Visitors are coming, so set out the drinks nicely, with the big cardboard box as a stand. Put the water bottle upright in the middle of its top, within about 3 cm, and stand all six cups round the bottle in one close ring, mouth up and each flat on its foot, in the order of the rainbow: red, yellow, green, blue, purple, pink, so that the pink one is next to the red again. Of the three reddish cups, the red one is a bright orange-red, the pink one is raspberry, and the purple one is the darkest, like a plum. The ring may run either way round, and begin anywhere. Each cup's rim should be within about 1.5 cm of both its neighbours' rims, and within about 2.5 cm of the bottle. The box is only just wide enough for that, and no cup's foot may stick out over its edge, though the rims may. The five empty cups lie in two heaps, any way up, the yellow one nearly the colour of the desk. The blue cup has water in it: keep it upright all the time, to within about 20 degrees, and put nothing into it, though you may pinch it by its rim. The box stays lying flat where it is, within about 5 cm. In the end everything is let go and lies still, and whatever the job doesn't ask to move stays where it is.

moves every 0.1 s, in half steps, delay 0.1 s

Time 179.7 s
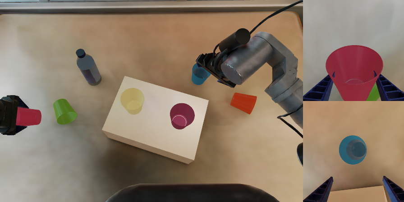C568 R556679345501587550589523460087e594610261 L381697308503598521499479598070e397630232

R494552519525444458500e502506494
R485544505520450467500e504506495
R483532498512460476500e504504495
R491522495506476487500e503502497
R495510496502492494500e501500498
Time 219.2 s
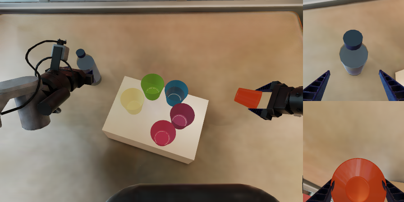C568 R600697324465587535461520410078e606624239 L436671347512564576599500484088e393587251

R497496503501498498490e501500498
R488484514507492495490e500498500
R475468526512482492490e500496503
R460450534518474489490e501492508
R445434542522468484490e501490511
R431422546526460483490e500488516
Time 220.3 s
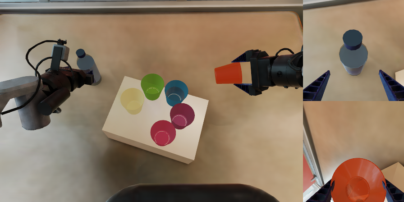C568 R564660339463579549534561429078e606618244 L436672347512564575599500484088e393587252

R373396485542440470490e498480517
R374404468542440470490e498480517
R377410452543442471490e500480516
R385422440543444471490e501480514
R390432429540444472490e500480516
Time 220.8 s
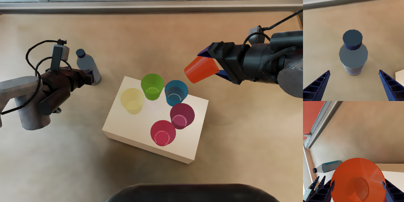C568 R536638330455570556573564478078e606614248 L436672347512564575599500484088e393587252

R402442421538448475490e498480514
R415450418537452476490e501482511
R427462419534456479490e499482510
R438470422531462482490e501484508
R451478431526468485490e499486507
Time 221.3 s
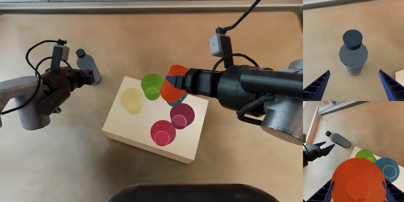C568 R514626308445562556583545533078e606609251 L436672347512564575599500484088e393587252

R462484443522472487490e498490509
R474490459516480490490e498492506
R487494475508490494490e499494504
R495498490e499496502
hold
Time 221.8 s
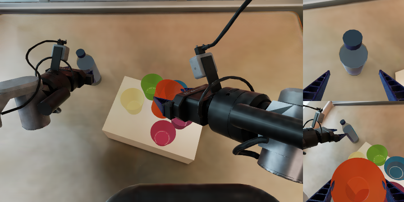C568 R509624300442560555581536546078e606608252 L436672347512564575599500484088e393587252

hold
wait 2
R490508502504494498490e496506502
R467532501513482491490e482522508
R437562493521466481490e463542518
R415582479525456477490e450550521
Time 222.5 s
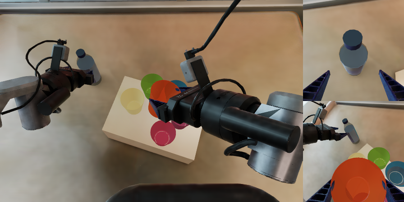C568 R503630301440559553576524560078e602611253 L436672347512564575599500484088e393587252

R408582466530454478490e447550518
R418568458528456480490e453542512
R445544466517470486490e467526508
R476518485505488497490e486510504
R494504498
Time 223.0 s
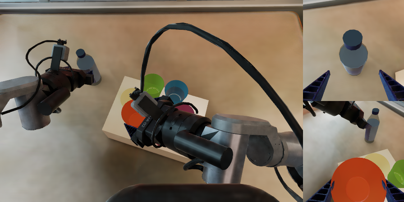C568 R486644294433558546556500583078e593620257 L436672347512564575599500484088e393587252

hold
hold
hold
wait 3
R500512500 L500506506500500500515
R498524499 L502512513500498500515
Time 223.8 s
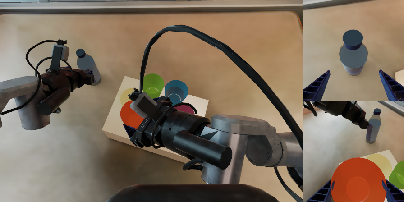C568 R486645294433558546556500583078e593621256 L436672347512564575599500484095e393588252

R500530497 L503514515500498500508
R498530496498500499490 L500512516
R498530496 L498512517
R498530496 L500514516
R500530497 L501514514
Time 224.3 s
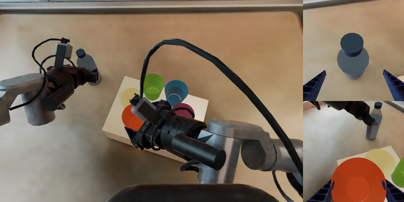C568 R487652294433559546556500583078e594624253 L437675351512564576599500484103e396591255

R498530496 L500516516
R497520497 L499510510
R497520497 L498510509500500500482
R498524499 L500512513500500500482
R500530497 L500516516500500500490
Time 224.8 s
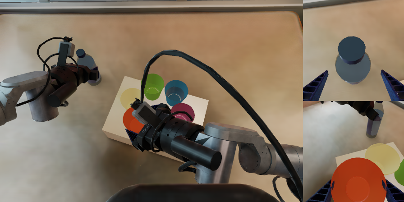C568 R487659294433559546556500583078e594627250 L437678355512564576599500484086e398593257

R497530497 L500514516
R497530497 L498516514
R498530496 L500514516
R500528497 L498514514
R497526497 L500512513
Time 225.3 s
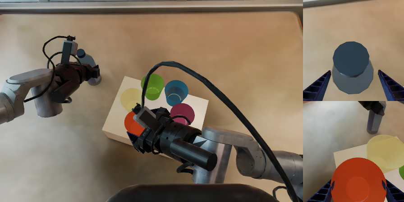C568 R487666294433559546556500583078e595630246 L438682359512564576599500484085e401596260

R497514497498500499514 L499506507499500502460
R497504497498500499512 L499502502499500502460
R498500499500500500509 L499496502502500501460
L500498503503500500460
L500498503500500500460
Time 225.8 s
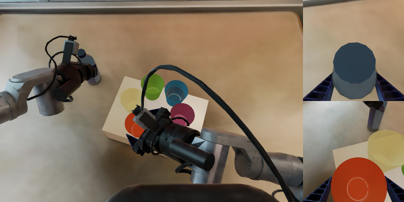C568 R487668294434559546557500582088e595630246 L438683360512565575599500484064e403596261

L499498502500500500460
R503488497 L502488501
R508478494 L502478501
R511472494 L500470503
R511472494 L499470504
